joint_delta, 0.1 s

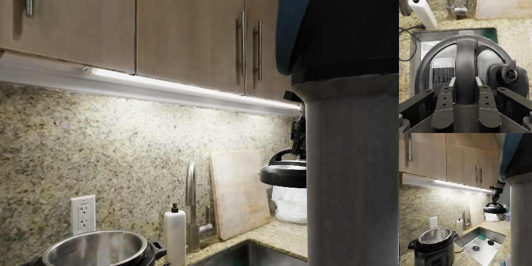R joints -248 -95 89 -93 -70 -64, 386 -366 405, 38 -1 -93, -3 -100 0, 26. Camera 25 386 436, 72 -69 2, -69 -73 0

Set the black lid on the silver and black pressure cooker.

R601473542464477585474
